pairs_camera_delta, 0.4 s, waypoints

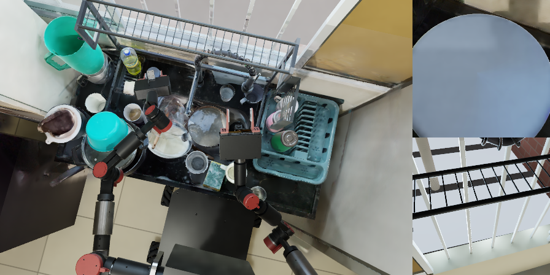R 110 -81 1011, -4 -94 -34, -100 4 1, 70. L -228 -270 1328, -11 -61 79, 99 -16 2, 61. Camera 1422, 0 -12 -99

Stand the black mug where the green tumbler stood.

R: rotation rx=+0.0 ry=+0.1 rz=+0.0 | L: position x=+0 y=-15 z=+8 rotation rx=-0.2 ry=-0.3 rz=+0.1 grip=-40
